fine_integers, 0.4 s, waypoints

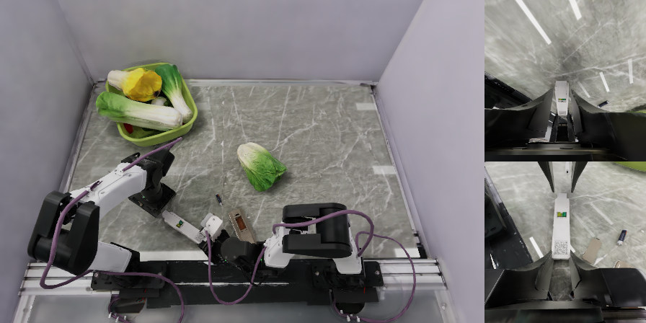R 104 107 18, 52 78 -34, 84 -55 0, 35. L 189 232 51, 8 15 -99, 83 -56 -1, 40. Camera -191 19 969, 51 -3 -86, -1 -100 3
10431,10729,1830,-19435,-10435,-13547,3457,18877,23189,5054,-26851,-14337,-2183,4023

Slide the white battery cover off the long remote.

10423,10707,1833,-19499,-10483,-13544,2268,18820,23665,4072,-26876,-14291,-2187,4042
